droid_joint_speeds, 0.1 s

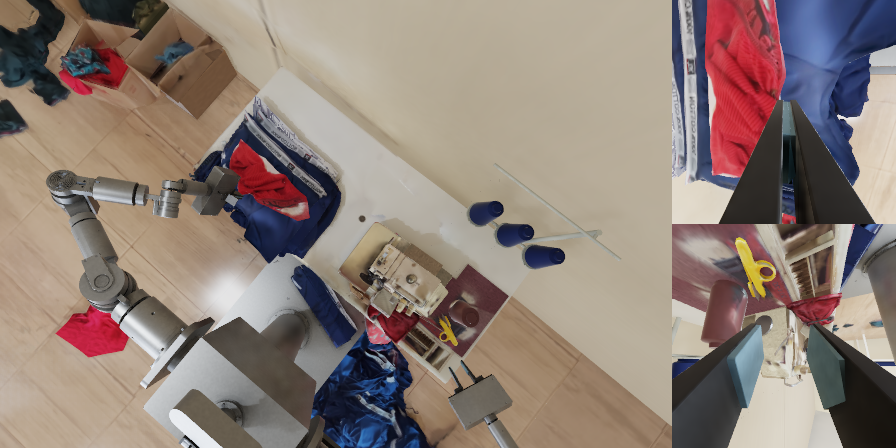R joints 113 -42 82 85 93 -80 -63, 357 -476 149, 31 70 -65, -92 40 -1, 34. L joints 23 19 5 -125 -58 53 27, 339 430 104, 30 -23 -93, -96 -5 -29, 0. Camera 369 26 1308, 9 7 -99, 63 -78 0

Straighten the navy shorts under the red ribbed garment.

[0.00, 0.00, 0.00, 0.00, 0.00, 0.00, 0.00, 0.60, -0.05, 0.25, 0.04, 0.04, -0.06, 0.16, -0.16, 1.00]
